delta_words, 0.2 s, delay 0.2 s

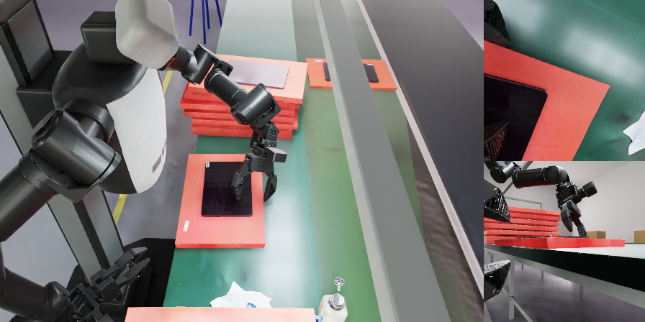R -287 1000 657, 69 0 73, 0 100 0, 50. L 31 988 852, -18 84 -52, -90 -35 -25, 92. Camera 1013, 0 68 73, 100 0 0

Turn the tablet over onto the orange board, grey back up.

R right 0 tipaway 0 close 1 L left 27 down 1 near 5 cw 1 tipleft 1
